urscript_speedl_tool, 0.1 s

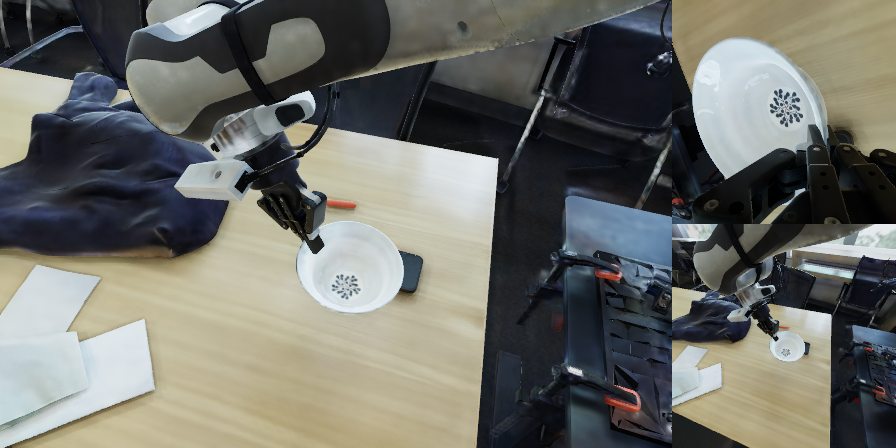R -33 470 374, 41 87 -29, -68 50 54, 5. Camera 578, 0 75 66, 100 0 0

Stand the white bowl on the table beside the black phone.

speedl(in_tool([0.043, -0.005, 0.100, 0.12, 0.15, 0.34]), a=5)
rq_move(255)
